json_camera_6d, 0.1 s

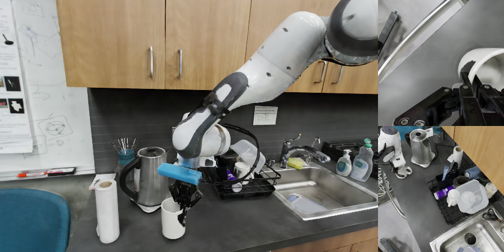R -19 296 626, -12 99 4, -88 -12 46, 8. Camera 549, 4 -97 -25
{"arm": {"position": [-0.019, 0.296, 0.626], "rotation": [-0.457, -0.016, -0.889, -0.882, -0.121, 0.455], "gripper": 0.008}}

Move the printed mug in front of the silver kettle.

{"arm": {"position": [-0.034, 0.289, 0.633], "rotation": [-0.465, 0.006, -0.885, -0.877, -0.141, 0.460], "gripper": 0.000}}
